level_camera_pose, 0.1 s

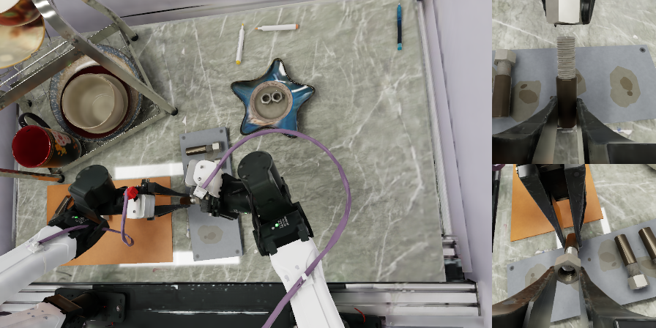R -173 576 -12, -95 31 4, 11 20 97, 26. L -237 638 -19, 96 28 1, 3 -6 -100, 21. Camera 707, -14 98 10, 99 14 0
R457644247405531504511520597026 L441660245596528501503494400021

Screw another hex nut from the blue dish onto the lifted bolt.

R456647247405532503511523597000 L441660245596528501503494400000
